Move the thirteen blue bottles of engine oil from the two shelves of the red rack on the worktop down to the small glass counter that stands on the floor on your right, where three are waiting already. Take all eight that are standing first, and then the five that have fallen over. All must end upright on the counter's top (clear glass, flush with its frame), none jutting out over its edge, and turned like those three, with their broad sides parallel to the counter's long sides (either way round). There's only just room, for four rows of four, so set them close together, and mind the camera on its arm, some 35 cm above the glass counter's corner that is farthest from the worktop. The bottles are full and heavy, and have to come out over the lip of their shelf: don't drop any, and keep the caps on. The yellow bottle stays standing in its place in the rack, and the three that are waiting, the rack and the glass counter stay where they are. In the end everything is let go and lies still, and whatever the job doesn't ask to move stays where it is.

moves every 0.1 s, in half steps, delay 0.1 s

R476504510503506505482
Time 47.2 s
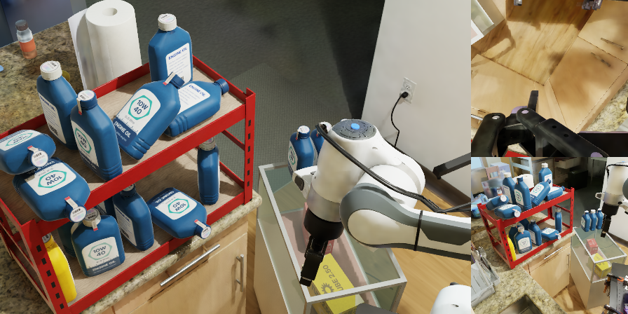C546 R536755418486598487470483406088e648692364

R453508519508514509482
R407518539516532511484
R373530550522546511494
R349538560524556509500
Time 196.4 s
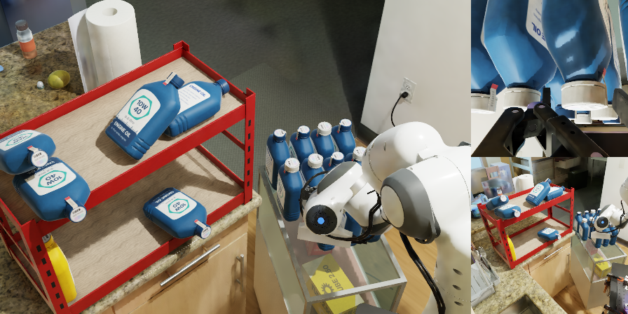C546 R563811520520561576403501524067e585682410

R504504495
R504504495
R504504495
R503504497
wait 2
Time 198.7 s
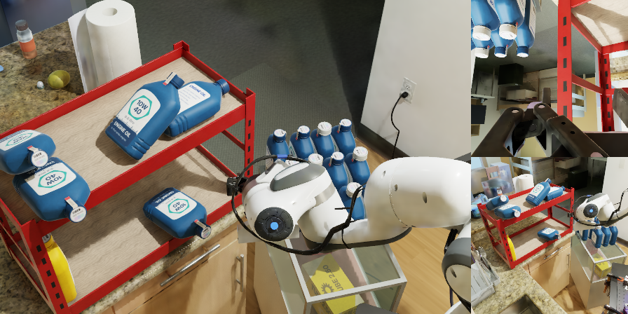C546 R507763491490554584401501487066e596675378

R363400441506474495500
R361402442505474497500
R356402443505474497500
R354402442505474497500
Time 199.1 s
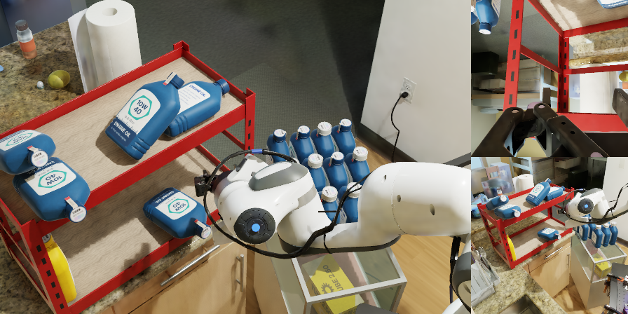C546 R488748481478550584404502474066e597675375

R352406444503474497500
R347410444501472496500
R343416445501472496500
R341418447501472496500
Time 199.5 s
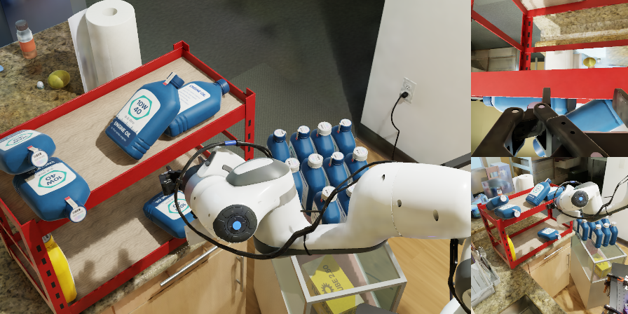C546 R469733471466547581408503460066e595675375

R336420447501474496500
R332424446499474496500
R328428447499474496500
R322436445497474495500
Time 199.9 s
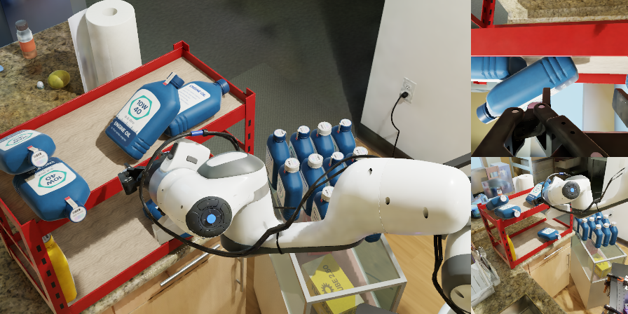C546 R449719461455545577415504448066e589675379

R317442448495474494500
R317454450493476494500
R319464455493478494500
R347478467493482496500
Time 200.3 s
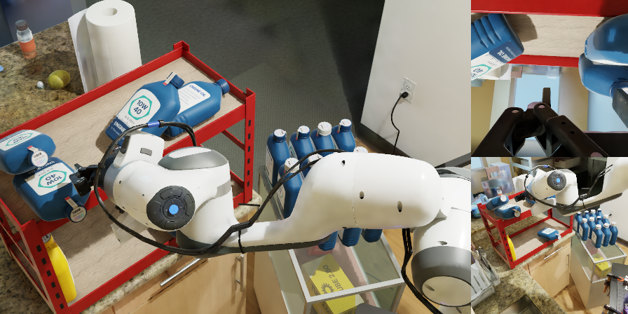C546 R428709451446546571422505437066e578678384

R373488477493486496500
R412498493493492496500
R441502501495496496500
R463506504494498498500
